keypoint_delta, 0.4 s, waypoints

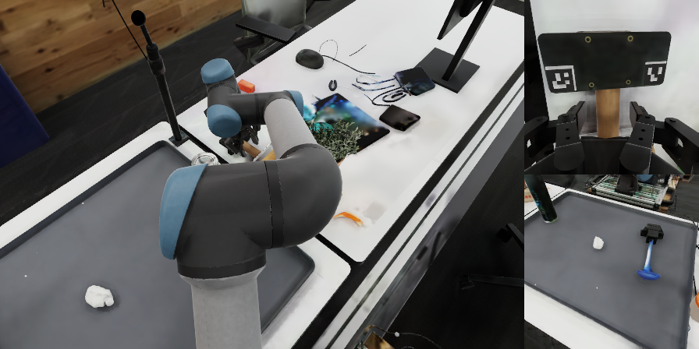R -39 787 678, 24 97 1, 64 -16 75, 49. Camera 812, 0 81 59, 100 0 0

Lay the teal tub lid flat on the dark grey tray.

R519447505493501495502501500
